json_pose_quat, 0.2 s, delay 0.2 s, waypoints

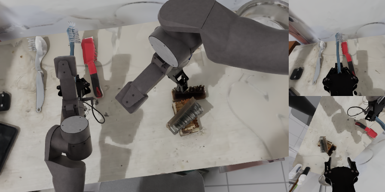R 406 -67 194, 12 -1 -99, 78 61 9, 68. L 470 200 74, 80 14 -59, 8 -99 -12, 12. Camera 147 -5 850, 31 0 -95, -7 -100 -3
{"right": {"position": [0.406, -0.067, 0.194], "rotation": [0.055, 0.439, 0.897, 0.023], "gripper": 0.068}, "left": {"position": [0.470, 0.200, 0.074], "rotation": [0.073, -0.890, -0.007, -0.449], "gripper": 0.012}}

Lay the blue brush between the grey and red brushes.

{"right": {"position": [0.379, -0.078, 0.178], "rotation": [0.067, 0.447, 0.892, 0.027]}, "left": {"position": [0.469, 0.221, 0.067], "rotation": [0.059, -0.901, -0.052, -0.427], "gripper": 0.000}}
